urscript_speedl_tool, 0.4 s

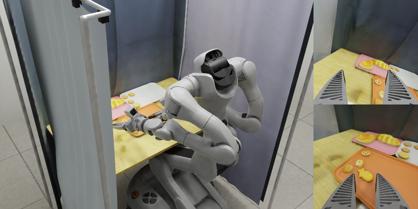R -47 1188 1565, -79 58 21, 25 0 97, 60. L -196 1051 1411, -61 34 72, 65 -31 69, 119. Camera 1235, 0 56 83, 100 0 0

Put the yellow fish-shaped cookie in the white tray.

speedl(in_tool([-0.005, 0.002, 0.049, 0.00, 0.00, 0.00]), a=5) # right
rq_move(128) # right
speedl(in_tool([0.000, 0.000, 0.000, 0.00, 0.00, 0.00]), a=5) # left
rq_move(2) # left
